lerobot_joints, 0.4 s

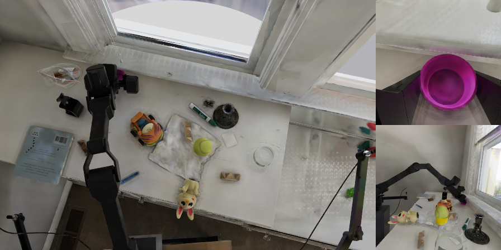R joints 8 145 109 -6 11 10, 647 58 26, 76 -8 -64, -12 -99 -1, 52. Camera 118 -185 1072, 29 -1 -96, -6 -100 -1
{"j1.pos": 7.9, "j2.pos": 144.6, "j3.pos": 109.5, "j4.pos": -6.1, "j5.pos": 10.8, "j6.pos": 9.9, "grip.pos": 60}

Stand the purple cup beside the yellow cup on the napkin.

{"j1.pos": 8.2, "j2.pos": 142.3, "j3.pos": 106.1, "j4.pos": -5.4, "j5.pos": 10.9, "j6.pos": 10.2, "grip.pos": 44}
